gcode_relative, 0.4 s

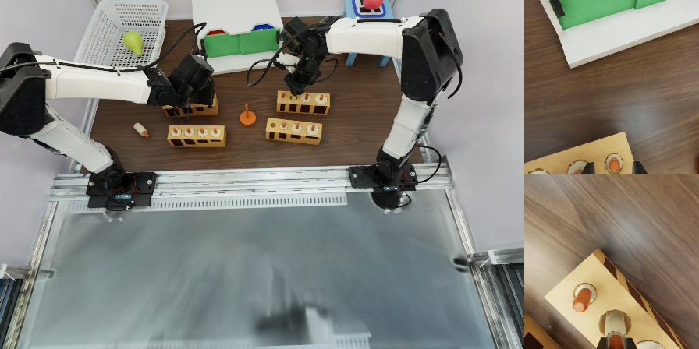R 279 -146 82, 16 14 -98, 67 -74 0, 9. L 276 142 108, 72 -16 -68, -22 -97 -1, 23. Camera -291 -23 746, 39 -1 -92, -3 -100 0

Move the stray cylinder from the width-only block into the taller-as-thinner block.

T1 G91 G1 X0.2 Y0.2 Z18.0 A0.2 B0.1 C0.5 S0.0
T2 G91 G1 X0.0 Y0.0 Z0.0 A0.0 B0.0 C0.0 S23.9
